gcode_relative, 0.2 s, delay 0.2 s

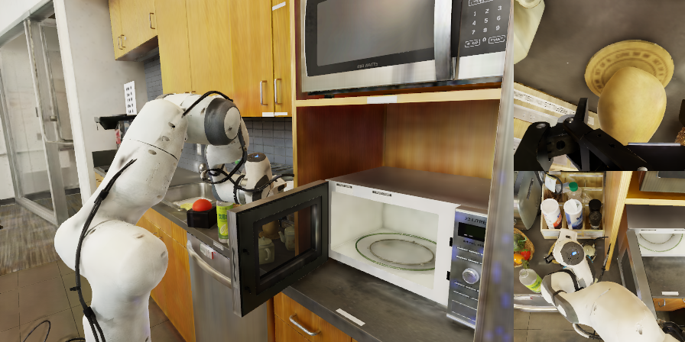R 720 213 52, 46 21 -86, -41 91 1, 85. Camera -231 -559 504, 74 65 -19, 65 -76 -4

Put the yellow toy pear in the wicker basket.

G91 G1 X0.0 Y0.0 Z0.0 A0.2 B0.0 C-0.1 S46.1
